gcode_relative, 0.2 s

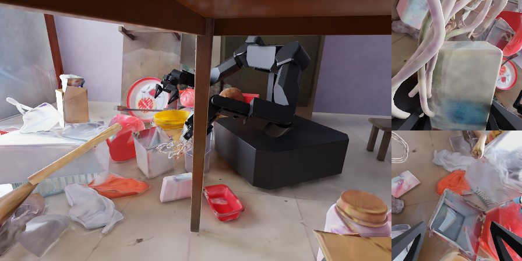R 563 -138 434, 63 34 -70, 67 -70 26, 87. L 489 185 343, 5 -70 -71, 59 -55 59, 62. Camera 834 1159 731, -32 -88 -34, -94 34 0

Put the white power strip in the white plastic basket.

T1 G91 G1 X-17.8 Y20.2 Z14.3 A-2.6 B-7.9 C8.4 S88.3
T2 G91 G1 X35.6 Y-41.1 Z18.0 A-1.4 B2.2 C1.9 S44.5
